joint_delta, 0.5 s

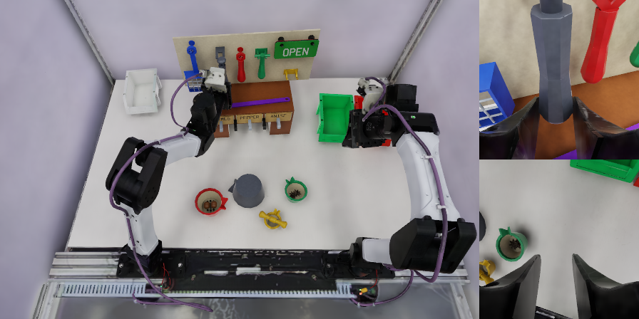R joints -6 76 75 -56 -20 -8, 305 -279 214, 53 29 -80, 22 -95 -20, 35. L joints -27 110 65 45 -14 1, 526 90 209, 97 -22 1, -22 -97 1, 32. Camera -166 14 957, 49 3 -87, 1 -100 -3

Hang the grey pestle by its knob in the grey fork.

R476441410607526434501 L502501499508499505486
